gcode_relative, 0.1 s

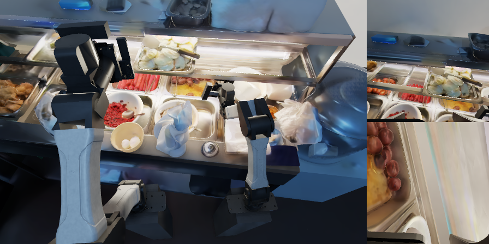R 604 -197 64, 99 7 -13, 14 -26 95, 72. L 286 225 472, 98 0 -21, 0 -100 2, 74. Camera -164 47 842, 55 -1 -83, -4 -100 -2

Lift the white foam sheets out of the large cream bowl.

T1 G91 G1 X3.1 Y-1.7 Z-0.1 A0.0 B0.4 C-0.3 S73.3
